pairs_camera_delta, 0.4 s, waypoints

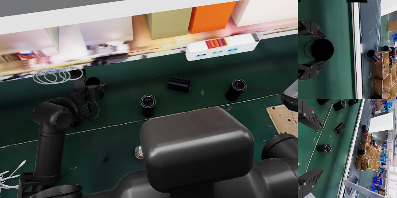R 464 -37 707, -42 -34 84, 85 -48 23, 106. L -242 -59 951, -8 -28 96, 99 -10 6, 61. Camera 881, 0 -47 -88

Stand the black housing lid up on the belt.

R: position x=-56 y=+9 z=+3 rotation rx=-6.4 ry=-12.8 rz=+0.3 grip=-13 | L: position x=+10 y=-15 z=-42 rotation rx=+3.3 ry=+7.9 rz=-5.8 grip=-31
